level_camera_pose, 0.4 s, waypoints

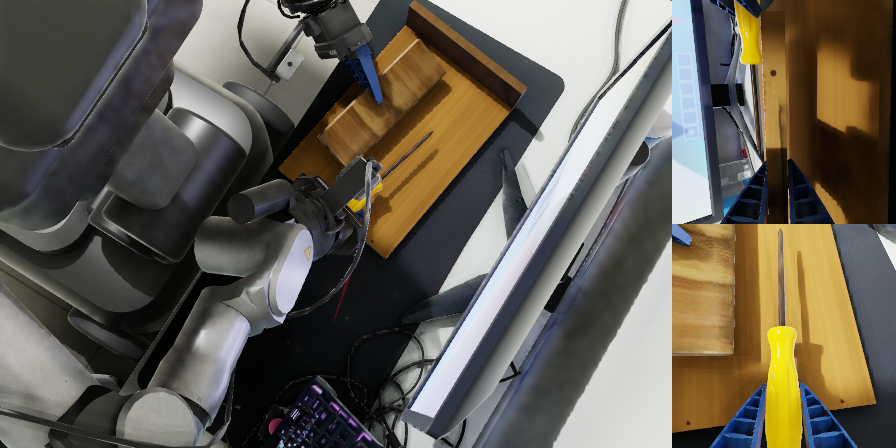R 20 1160 249, 40 84 38, 68 1 -73, 26. L 56 1152 413, 48 44 -76, -32 89 32, 13. Camera 1209, 0 98 19, 100 0 0
R505790312540584538568501427026 L514788353548544424468589532013

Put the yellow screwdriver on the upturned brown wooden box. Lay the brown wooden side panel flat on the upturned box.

R512794320538582543576499435000 L515792355552544427466589530000
